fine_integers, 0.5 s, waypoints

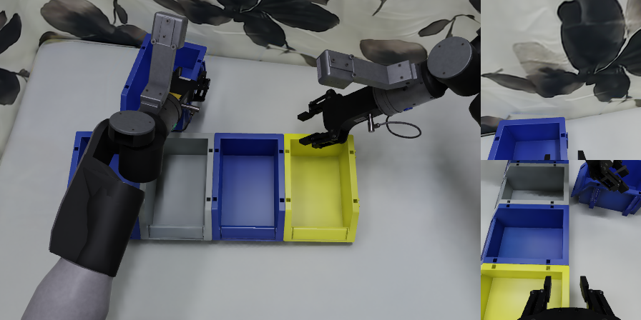R 508 -49 114, -2 70 -71, 100 0 -3, 38. L 616 156 105, 79 -19 -59, -26 -97 -3, 37. Camera 147 63 850, 38 0 -93, 1 -100 0
50752,-4868,11400,-17704,-17442,-6933,3803,61558,15627,10532,26941,-3713,13800,3743

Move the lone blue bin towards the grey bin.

50739,-4858,11389,-17703,-17442,-6926,3808,63239,15174,8565,26951,-3710,13782,2784
